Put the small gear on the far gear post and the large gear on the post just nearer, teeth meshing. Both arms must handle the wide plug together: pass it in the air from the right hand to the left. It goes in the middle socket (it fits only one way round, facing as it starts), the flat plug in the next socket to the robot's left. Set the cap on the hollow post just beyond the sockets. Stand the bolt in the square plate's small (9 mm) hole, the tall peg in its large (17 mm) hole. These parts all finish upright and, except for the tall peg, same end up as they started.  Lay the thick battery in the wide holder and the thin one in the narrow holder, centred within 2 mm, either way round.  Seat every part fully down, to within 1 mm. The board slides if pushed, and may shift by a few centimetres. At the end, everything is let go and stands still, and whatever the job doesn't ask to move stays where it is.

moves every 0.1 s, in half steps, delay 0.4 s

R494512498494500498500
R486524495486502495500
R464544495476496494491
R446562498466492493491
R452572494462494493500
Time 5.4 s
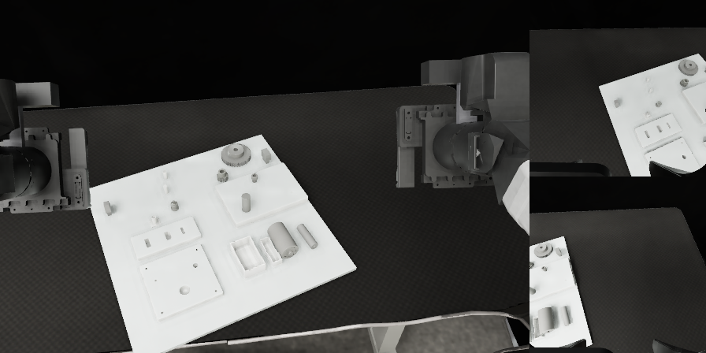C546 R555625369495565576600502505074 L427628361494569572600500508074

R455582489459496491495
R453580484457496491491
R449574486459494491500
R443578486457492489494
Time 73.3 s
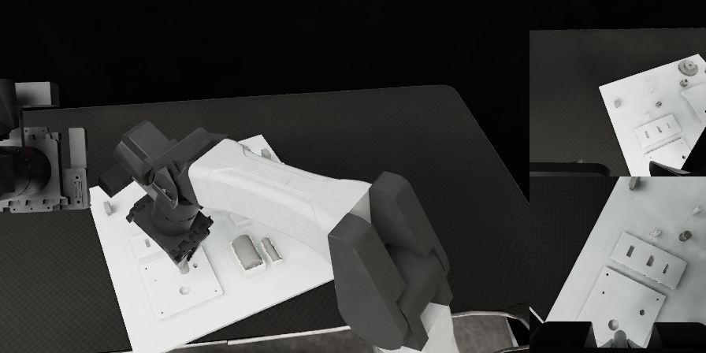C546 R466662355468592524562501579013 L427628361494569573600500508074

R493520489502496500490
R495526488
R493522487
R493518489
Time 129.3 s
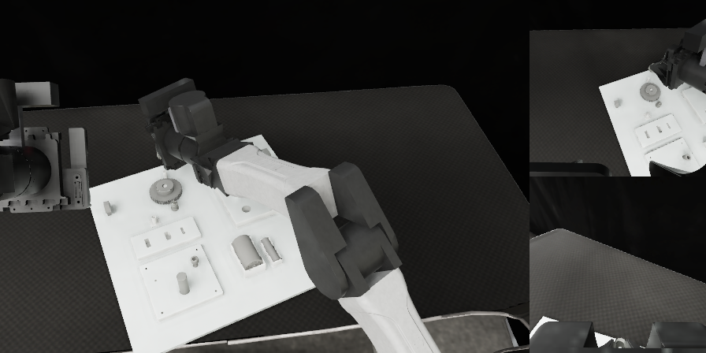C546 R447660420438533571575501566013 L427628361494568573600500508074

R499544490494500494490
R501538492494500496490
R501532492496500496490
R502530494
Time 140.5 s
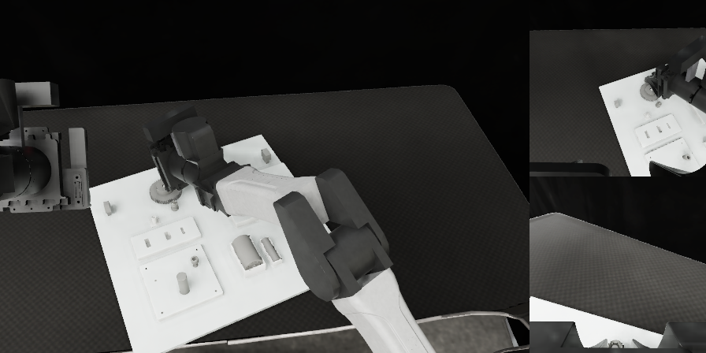C546 R448673420438534571575498566026 L427628361494568573600500508074

R508342507523500520500
R505342508525500520500
R495346512525500520500
R489350515524498522500
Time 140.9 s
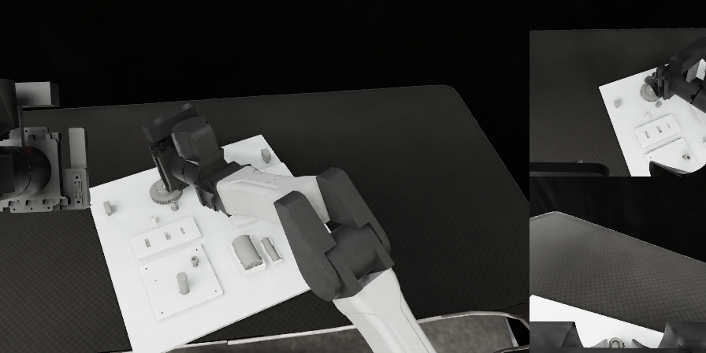C546 R448673419439535571575498566026 L427628361494568573600500508074

R487350517524498522500
R487350517524498522500
R487350517524498522500
R489356517525498520500
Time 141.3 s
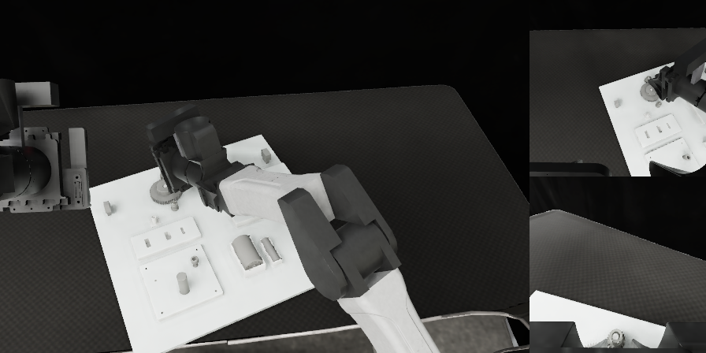C546 R450672417439537570575498566026 L427628361494568573600500508074

R519372517525502520500
R553406516519506517500
R553452510511506511500
R567500511504508504500
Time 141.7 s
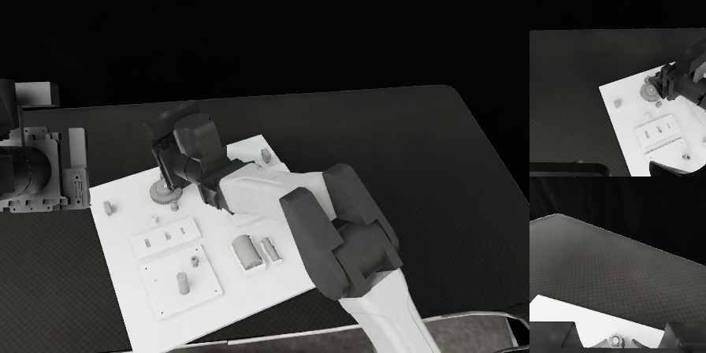C546 R449668418438534571575498566026 L427628361494568573600500508074

R572532503498508500500
R557542492494506498500
R562528497496506500500
R568506501500508504500
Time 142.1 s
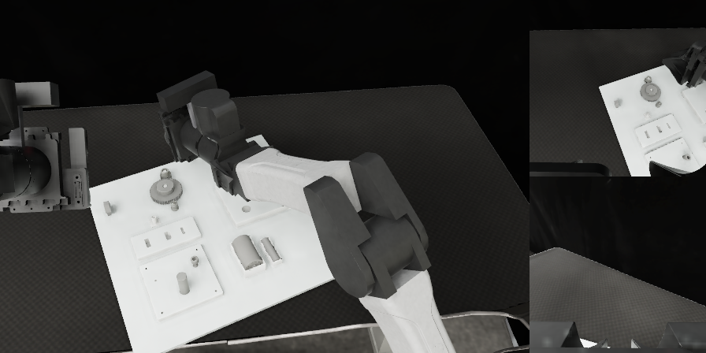C546 R456650421438519576577498563026 L427628361494568573600500508074

R558494500502506504500
R564490503504508506500
R568494503504508506500
R554506496502506504500
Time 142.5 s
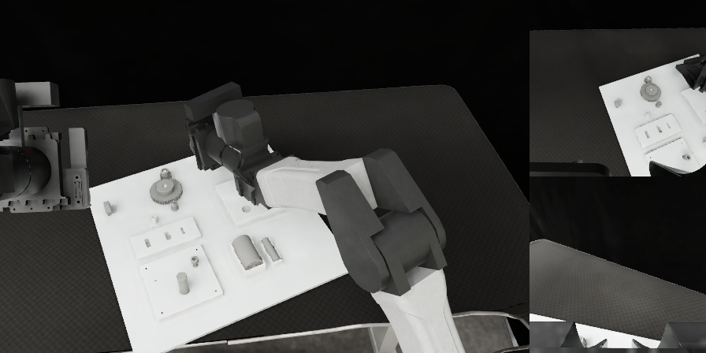C546 R467657421443523579580498559026 L427628361494568573600500508074

R562510499500506504500
R568510499500508504500
R558508496500506504500
R564506501504506506500
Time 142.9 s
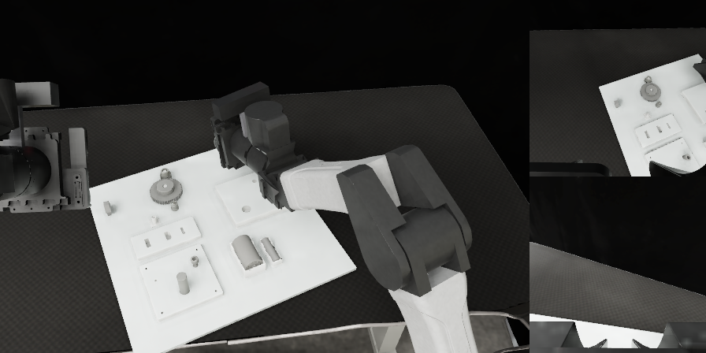C546 R479656422447520582584498555026 L427628361494568573600500508074

R562506503506506506500
R546510500504504506500
R534524497
R519532493496500504500
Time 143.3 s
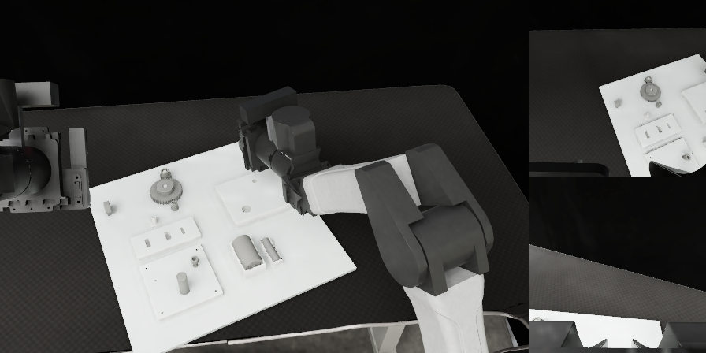C546 R490657423451519585587498550026 L427628361494568573600500508074

R511542489494498502500
R511548491490498501500
R511552491490500499500
R511556491488500499500
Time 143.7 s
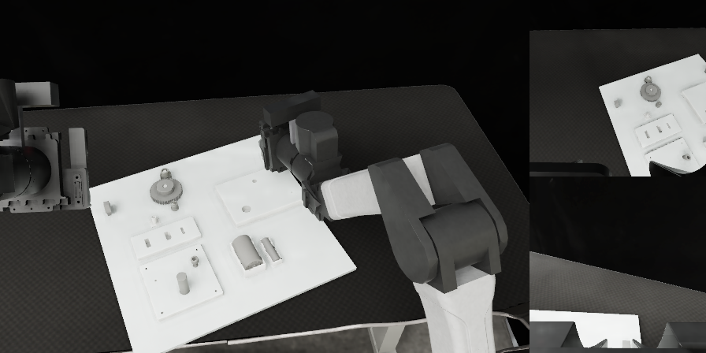C546 R499658424454516588589498546026 L427628361494568573600500508074

R509562491488500499500
R509566491486500499500
R511570491486500499500
R511574489484500497500
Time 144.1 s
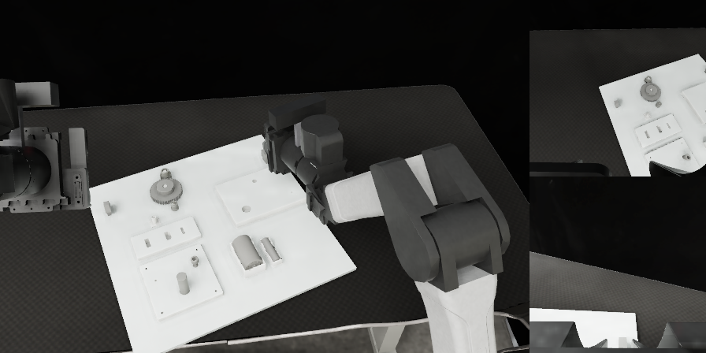C546 R500659424454515588589498546026 L427628361494568573600500508074

R509576489484500497500
R505574488484500497500
R503572488484500497500
R503572488484498497500
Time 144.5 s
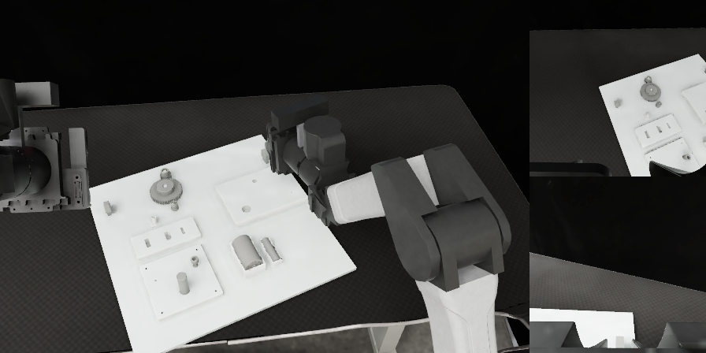C546 R501659424455514588589498546026 L427628361494568573600500508074

R503572488484498497500
R503572488484498497500
R503568488484500497500
R503550492488500499500
R500522496494500502500
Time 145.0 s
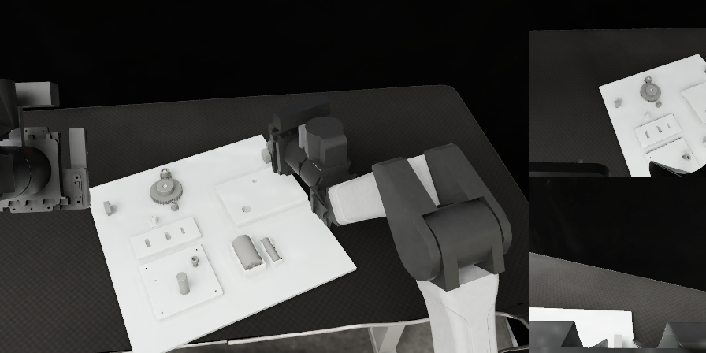C546 R502660424455514588589498545026 L427628361494568573600500508074

hold
R500494500
R500494500
R500494500
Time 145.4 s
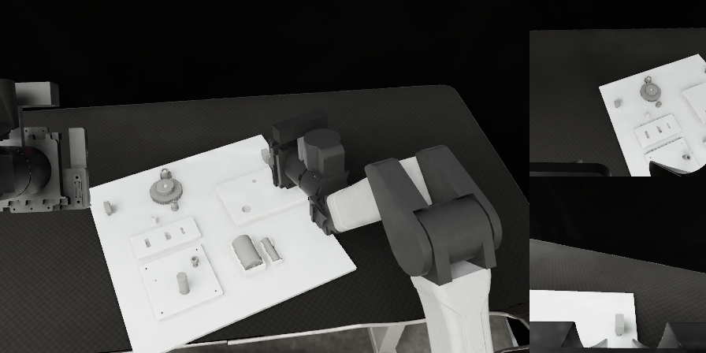C546 R502669422455521587589500546026 L427628361494568573600500508074

R500496500
R500494500
R500494500
R500496500
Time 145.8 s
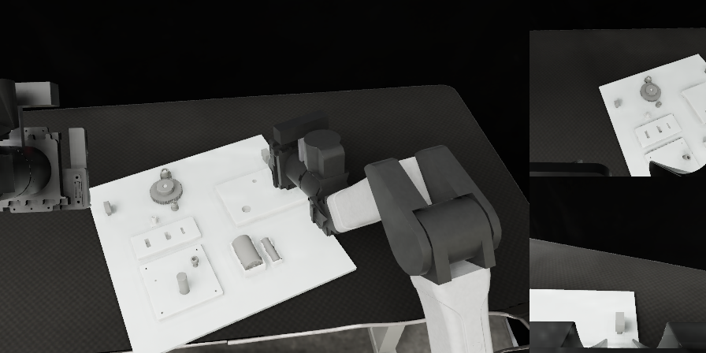C546 R502669422455521587589501546026 L427628361494568573600500508074

R500496500
R500494500
R491502515498500498500
R482510527496498498500
R482508529
R479510533500498498500
R480514529500498498500
R478516528500498498500
R480512525502498498500
R483514517
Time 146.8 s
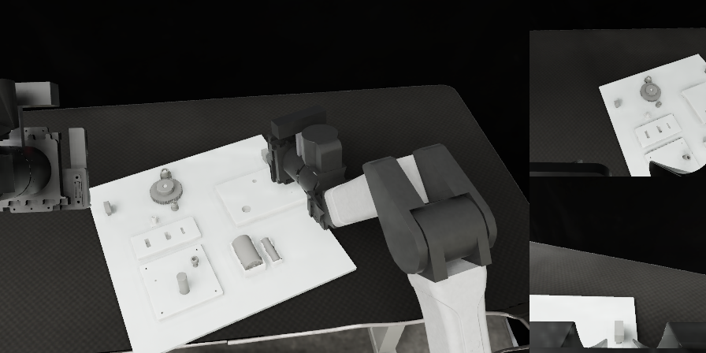C546 R501668425455520587589501546026 L427628361494568573600500508074

R487518511498498498500
R487522511
R487522511
R485522509
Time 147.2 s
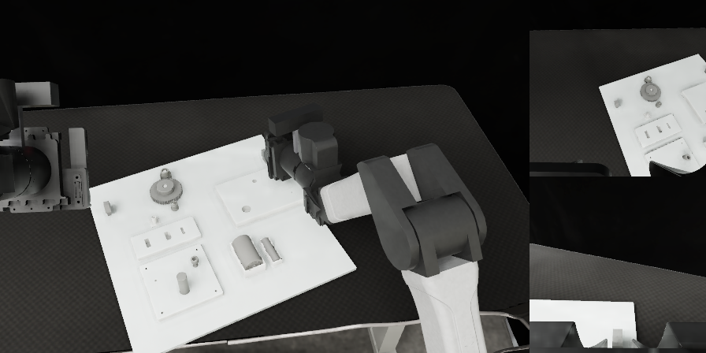C546 R500669428455519587589501546026 L427628361494568573600500508074

R487514509
R487506509
R487498511
R485496511
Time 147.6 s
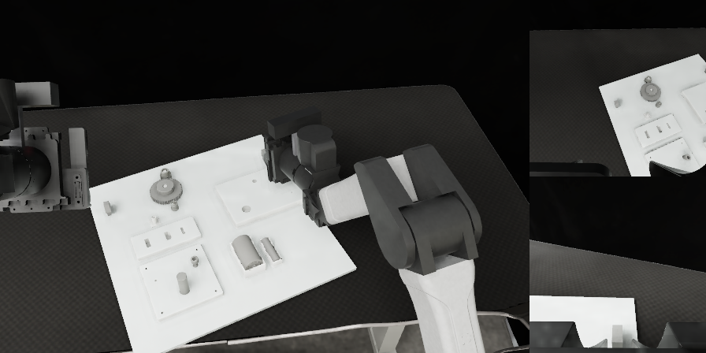C546 R500672428455521587589501546026 L427628361494568573600500508074

R487496511
R487496511
R491498509
R494498506
R494500502
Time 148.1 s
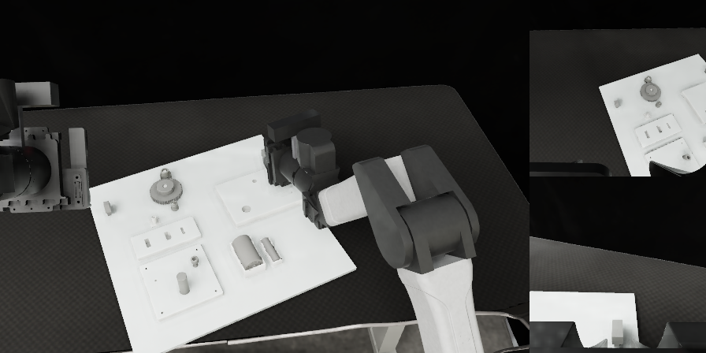C546 R500674428455522587589501546026 L427628361494568573600500508074

R496498500
R496498500
R496498500
R496498500
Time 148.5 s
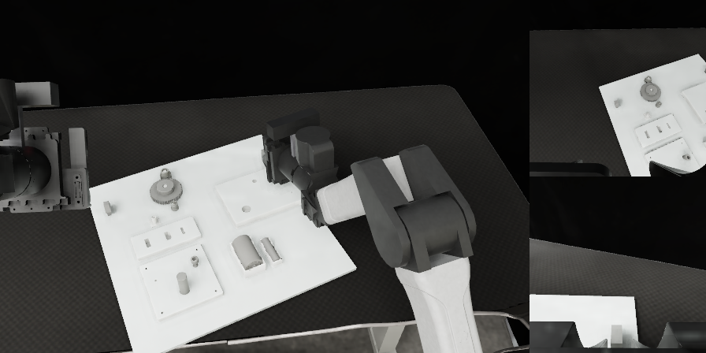C546 R500674430455521587589501546026 L427628361494568573600500508074

R496496500
hold
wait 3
R502500500500500498474
R502500500500500498474
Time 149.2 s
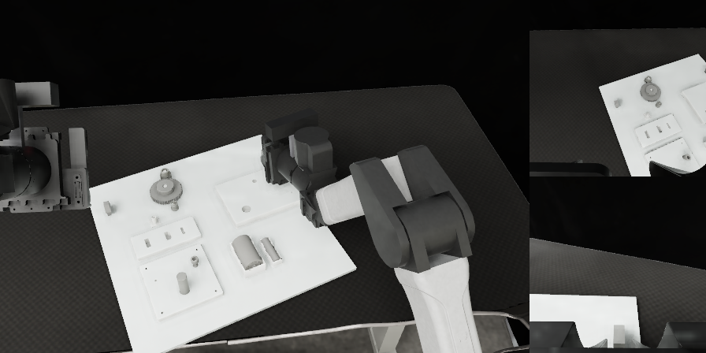C546 R499674430455521587589501546026 L427628361494568573600500508074

R502500500500500500488
R502502500500500500491
R500500500500500500491
R500500500500500500491
hold
